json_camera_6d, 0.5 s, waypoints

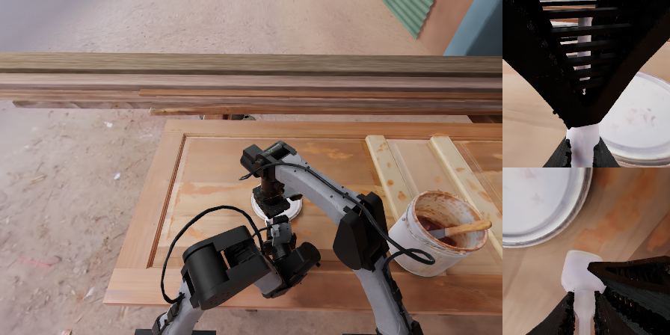R 56 141 801, 1 67 75, 51 64 -58, 15. L 59 172 823, -24 -62 74, 97 -18 17, 12. Camera 809, 0 -65 -76
{"right": {"position": [0.056, 0.141, 0.801], "rotation": [0.859, -0.390, 0.333, 0.512, 0.637, -0.576], "gripper": 0.015}, "left": {"position": [0.059, 0.172, 0.823], "rotation": [-0.028, -0.762, -0.647, 0.970, -0.177, 0.168], "gripper": 0.012}}

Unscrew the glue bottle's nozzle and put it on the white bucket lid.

{"right": {"position": [0.056, 0.139, 0.799], "rotation": [0.003, -0.752, 0.659, 1.000, -0.008, -0.014], "gripper": 0.000}, "left": {"position": [0.059, 0.173, 0.823], "rotation": [-0.028, -0.760, -0.649, 0.972, -0.173, 0.161], "gripper": 0.000}}
